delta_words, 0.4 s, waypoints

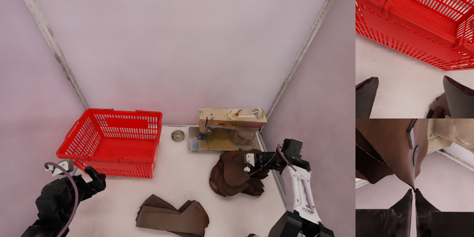R 426 696 432, -9 76 65, -3 -65 76, 2. L -336 616 288, -14 38 91, 92 -28 26, 87. Camera 878, 0 71 71, 100 0 0

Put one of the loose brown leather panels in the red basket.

R right 3 down 17 near 5 cw 1 close 2 L right 0
